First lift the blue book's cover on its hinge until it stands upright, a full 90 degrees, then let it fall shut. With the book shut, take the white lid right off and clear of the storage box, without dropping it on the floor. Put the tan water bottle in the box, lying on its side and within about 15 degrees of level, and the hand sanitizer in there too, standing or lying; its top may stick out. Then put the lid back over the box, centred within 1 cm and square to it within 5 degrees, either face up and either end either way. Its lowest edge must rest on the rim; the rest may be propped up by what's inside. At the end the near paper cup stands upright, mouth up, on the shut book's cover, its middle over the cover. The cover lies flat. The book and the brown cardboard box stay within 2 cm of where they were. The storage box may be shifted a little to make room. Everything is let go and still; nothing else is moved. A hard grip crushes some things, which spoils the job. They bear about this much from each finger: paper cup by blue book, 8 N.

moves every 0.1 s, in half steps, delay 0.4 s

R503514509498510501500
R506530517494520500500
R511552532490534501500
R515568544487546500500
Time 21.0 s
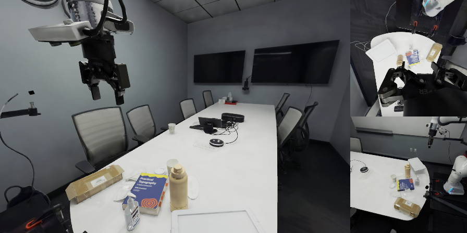C517 R452521347496599514411490544087e358462269

R518578547485552501500
R519582549483554499500
R520582548484556501500
R520580548485556501500
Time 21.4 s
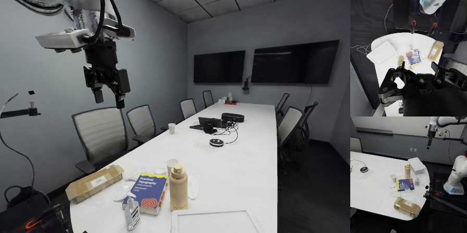C517 R452525350496599512416491553087e359461271

R520578548485558501500
R520578548485558501500
R519578551485558501500
R520578552488558502500
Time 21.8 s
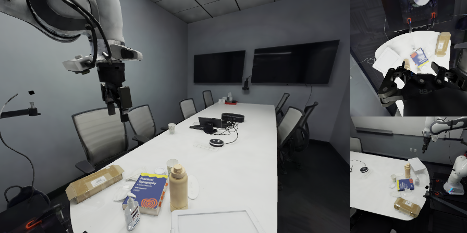C517 R454538357498600504432496573087e362458279

R520578552488556502500
R522574554486558503500
R526572557486558503500
R527572561486558503500
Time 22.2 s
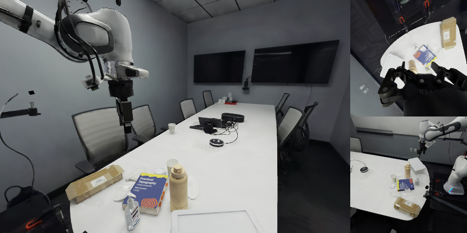C517 R456550364498600496455502589087e368455290

R527574562486558503500
R527576562486558503500
R526576563488558502500
R526576563488558502500
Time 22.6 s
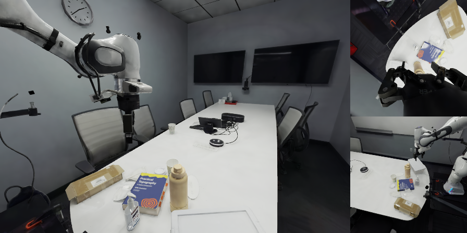C517 R457562370496599490482509598087e377454301

R526576563489558504500
R524574564487558504500
R524576566487558504500
R523576568486558503500
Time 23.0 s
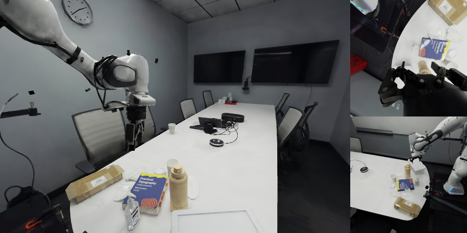C517 R459574377493598484510517598087e387456312

R519578569486556503500
R517576570486556503500
R517576568485556505500
R518576566485558505500
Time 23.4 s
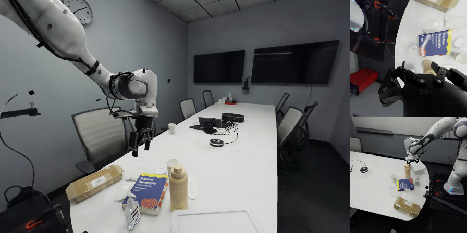C517 R462585384487597480536523590087e397461323

R519576563485558505500
R521574561483558506500
R521574561483558506500
R519574563482558504500
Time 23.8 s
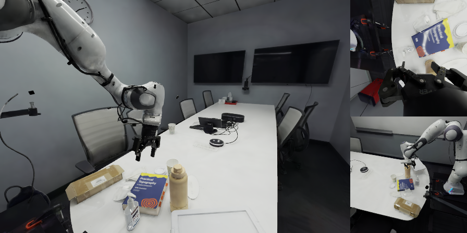C517 R464597392481596478559529575087e405468334

R519574563482556504500
R519574563482556504500
R519574563483556506500
R519574563483556506500
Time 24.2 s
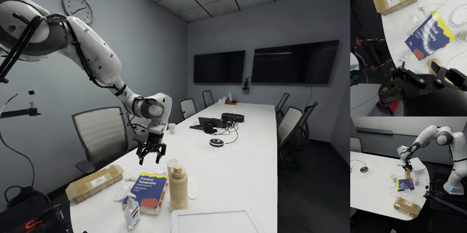C517 R466609399473594479577534553087e413478344

R521574563482556504500
R521572563484554503500
R517552549489540504500
R513546546489536504500
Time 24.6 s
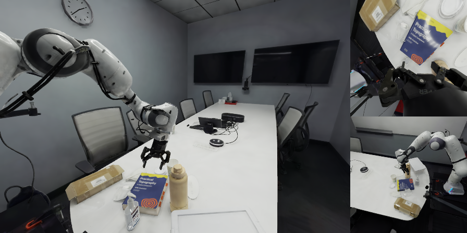C517 R467621407467592480588538527087e419490352

R512538542489534504500
R512532540491532503500
R510528537492528503500
R509524533492524503500
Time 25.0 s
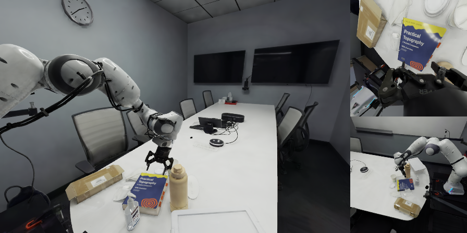C517 R469632413461591483592540503087e423502357

R507518527493520504500
R506514525495516504500
R506512523495516504500
R506512523495516504500
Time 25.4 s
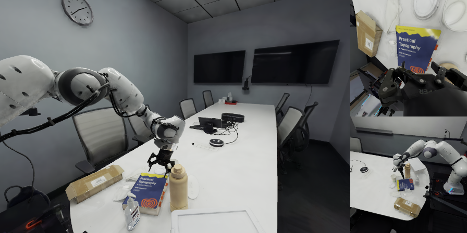C517 R471638417459590485591540488087e425510359

R505510521497516503500
R505508520497512503500
R503504516497510503500
R502498512499506503500
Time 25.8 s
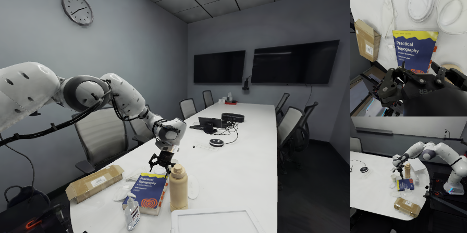C517 R471641419457589486590539480087e426515360

R501496510499506503500
R501492510
R501492510
R503494508
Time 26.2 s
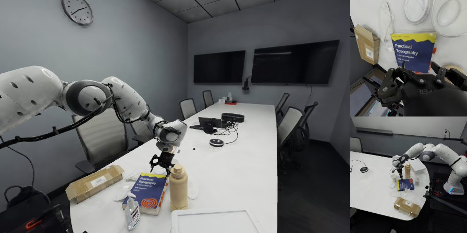C517 R472643421457589487589539475087e426518361

R501498504
hold
hold
hold
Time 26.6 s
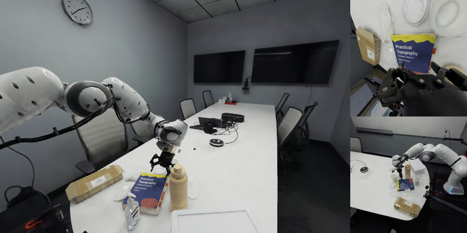C517 R472642422456589487588540474087e426518361

hold
hold
hold
R504514494
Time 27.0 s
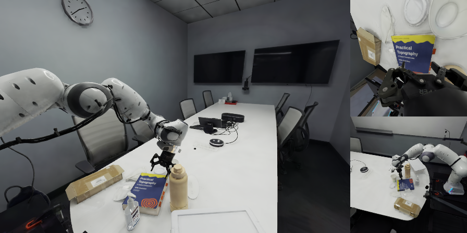C517 R472643422456589487588540473087e426519361

R509530489503500501500
R514558485
R518578483505500503500
R513588489507500502500
R509590497508498499500
R494562508508496499500
R482534517508496497500
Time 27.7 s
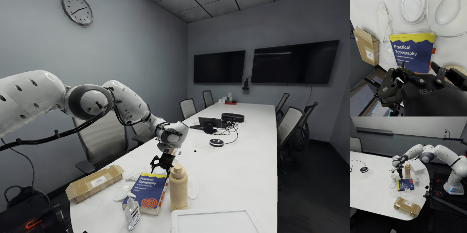C517 R472646420455588486587540472087e427522362

R481502519508496497500
R483478518508496497500
R485464511508498497500
R482452508506498500500
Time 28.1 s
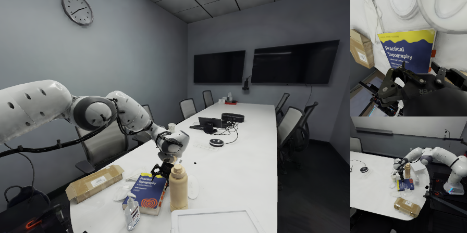C517 R472658418454588487586541471087e428529362

R478442503506498500500
R477434499
R468424498
R458416500
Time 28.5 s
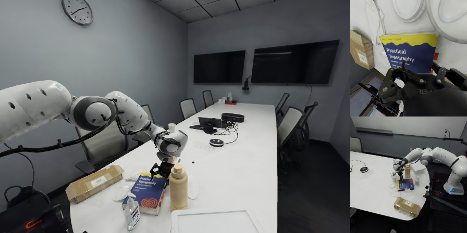C517 R470657420455588487587540472088e427529362

R442404503
R427396503
R413386504503496501482
R402378504503494501482
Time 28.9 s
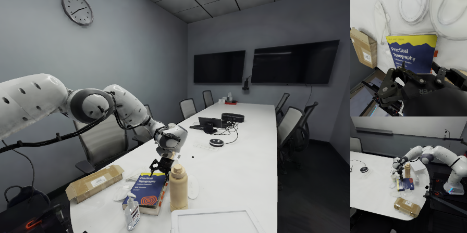C517 R470650421455589488587540472088e426522362

R389382502500492500460
R383388497499490496460
R381414492494490481460
R385438486489490468460
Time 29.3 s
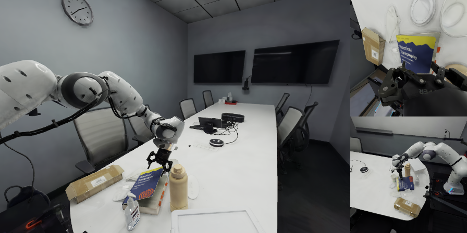C517 R466637424456589489588540474080e422511362

R412464477491490467470
R420480474492490465479
R434488474493492467489
R444492472494494468500
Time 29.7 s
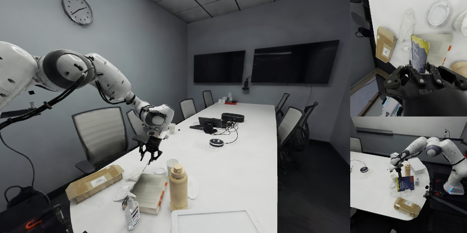C517 R452622429459590487590537477043e413497362

R453490474495494472500
R460490476495494474500e433458489
R468492475497496478500e436464492
R473492477498496482500
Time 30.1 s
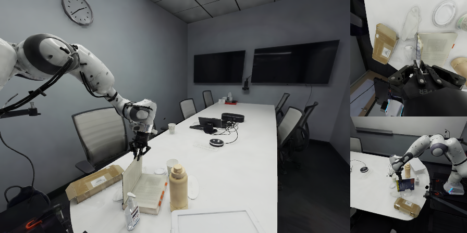C517 R441619430474595481595522478017e401488362

R472494480501496485500
R475494481502496487500
R477494480502496487500e453476491
R477492480499496485500e447480493
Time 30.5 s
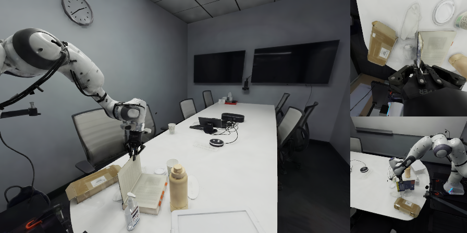C517 R435619430485596478597510478017e392485363

R478492484501496489500
R478496486503498495500
R487500486
R495502485
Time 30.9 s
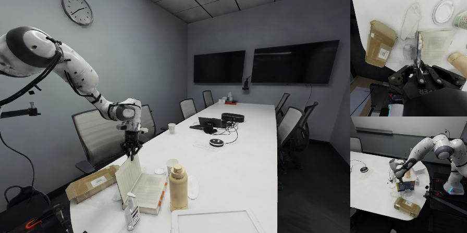C517 R433619430491597476598504478017e387484364

R495502485
R493502485
R489500487
R488498489
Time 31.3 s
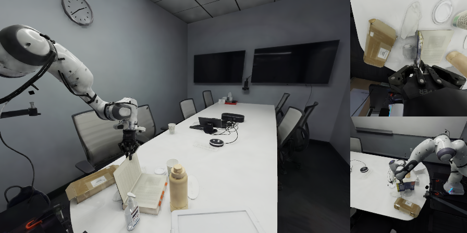C517 R431618430495597475598500479017e382484364

R487494494
R490496497
R494498500
hold
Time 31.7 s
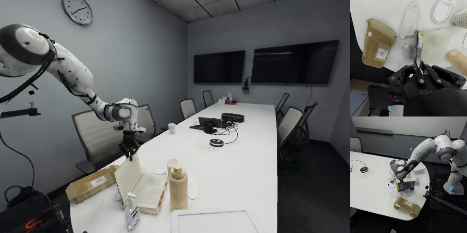C517 R432619429495597476598499478017e382483364

hold
R505502503
R505502503
R505502503
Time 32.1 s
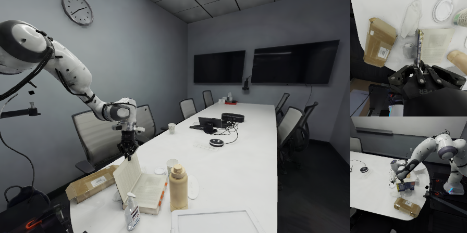C517 R430618428494597477598501478017e382482362

R505502503
R505502503
R505502503
R505502503
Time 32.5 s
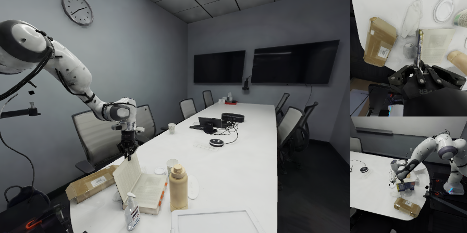C517 R430618428494597477598501479017e382481362

R527500497
R549498494
R574496488
R592496486e514522516
R588496485497502497500e507526521
R587492488
R579488490496504499500
R570486493496504501500
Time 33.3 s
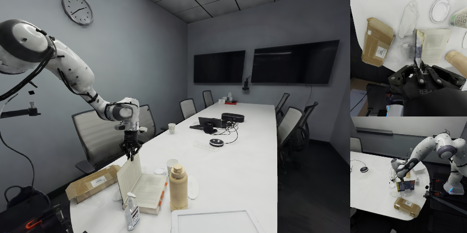C517 R436618426494597478598501479017e384482362

R576460489497502503531
R585436484497498503531e517504501
R584422474499482504528e514490487
R577418466500470506519
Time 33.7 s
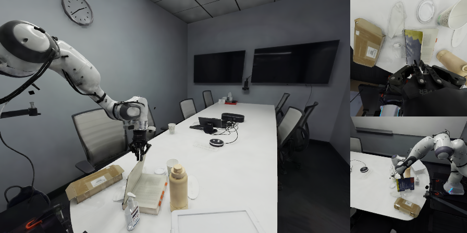C517 R450616423496598479598499478017e387483363

R565422455503458508511
R560424446503452508500
R559430438500450506500
R557440432500450506500
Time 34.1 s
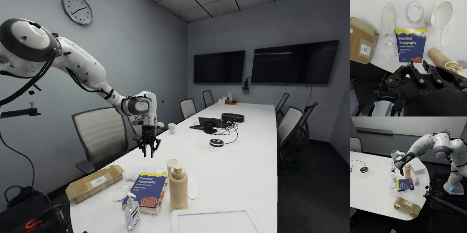C517 R464608420497598479598500483042e391483362

R535458442500464506500
R537470441500464506500
R542478437499460504500
R535484448499466503500
